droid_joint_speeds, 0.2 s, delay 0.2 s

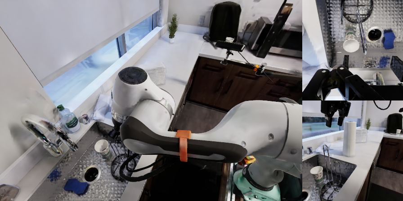R joints 87 28 -80 -99 27 120 1, 644 211 278, 30 1 -95, -3 100 0, 69. Camera 375 446 805, 31 -63 -71, -89 -45 0

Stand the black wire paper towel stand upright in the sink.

done
